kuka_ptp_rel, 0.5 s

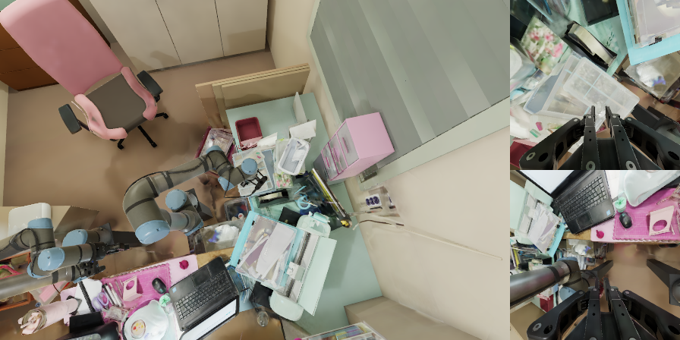R joints -3 -49 -121 -74 87 92, 165 24 347, 9 41 -91, -8 -90 -42, 12. L joints 10 -81 -118 -70 91 72, 57 702 177, 0 -1 -100, 46 -89 1, 23. Camera 366 594 1547, -25 11 -96, 39 92 1

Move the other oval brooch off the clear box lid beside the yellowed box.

R: GRIP(11.6)
L: PTP_REL {A1 12.81, A2 -4.21, A3 2.80, A4 0.71, A5 -0.15, A6 -29.76}
L: GRIP(10.3)
